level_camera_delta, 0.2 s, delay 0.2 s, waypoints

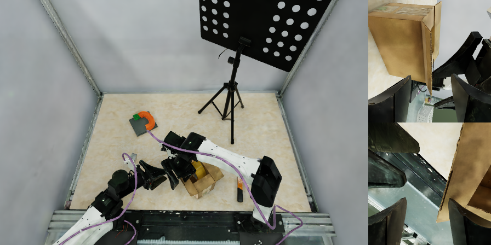R -47 822 244, -36 92 -16, 74 39 55, 59. L -111 826 278, 75 27 60, 22 -96 17, 54. Camera 986, -2 84 54, 100 3 0

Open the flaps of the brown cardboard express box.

R512498525524506476501 L500499500500500500501
